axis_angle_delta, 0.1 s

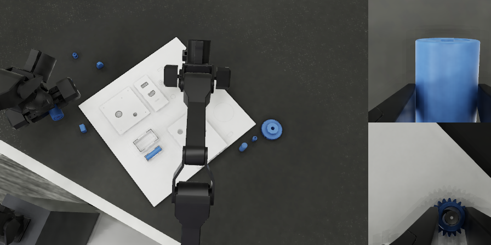R 589 -69 33, 50 15 -85, 29 -96 0, 11. L 333 280 61, 11 13 -99, 78 -62 0, 30. Camera 185 -180 897, 27 11 -96, 34 -94 -1

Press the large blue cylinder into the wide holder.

right position: -0.1 0.0 -0.3; rotation: -0.10 0.99 -0.13 0.6; gripper: 0.6
left position: 0.0 0.0 0.5; rotation: 0.21 -0.83 0.52 0.2; gripper: 2.4
